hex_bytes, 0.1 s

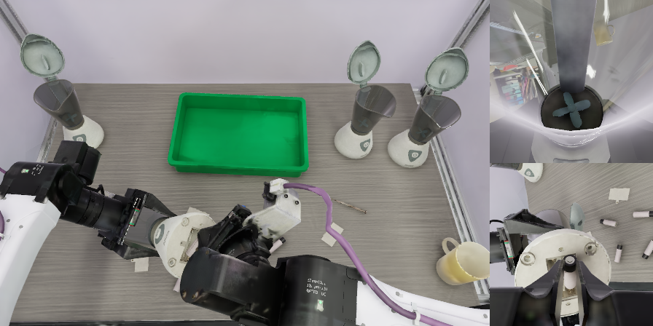R -53 536 178, -31 54 78, 74 65 -16, 13. L -140 609 204, 71 71 -3, 32 -28 90, 62. Camera 850, 0 86 50, 100 -1 0

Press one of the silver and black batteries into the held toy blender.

7CE8027F08117E6804FFF800800800800800800C49
